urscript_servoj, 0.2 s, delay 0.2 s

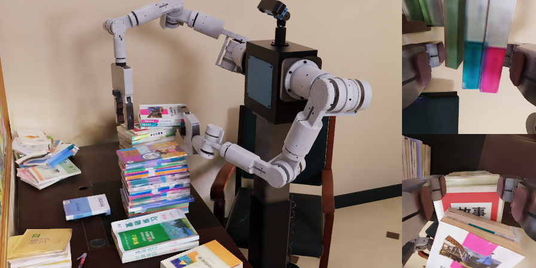R joints 23 62 129 54 -48 74 -1, 560 -430 297, 0 0 -100, 16 -99 0, 101. L joints -96 -114 150 -77 -69 35 -19, 277 -431 291, -9 -100 1, 0 1 100, 102. Camera 951 1674 1018, -32 -88 -34, -94 35 0
servoj([0.4090, 1.0796, 2.2474, 0.9471, -0.8418, 1.2871, -0.0245]) # right
rq_move(0) # right
servoj([-1.6705, -1.9876, 2.6196, -1.3435, -1.2088, 0.6082, -0.3396]) # left
rq_move(0) # left

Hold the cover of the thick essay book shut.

servoj([0.3630, 1.1152, 2.2644, 0.9072, -0.8438, 1.2755, -0.0790]) # right
servoj([-1.7004, -1.9730, 2.6615, -1.3415, -1.2303, 0.5653, -0.3566]) # left
rq_move(189) # left
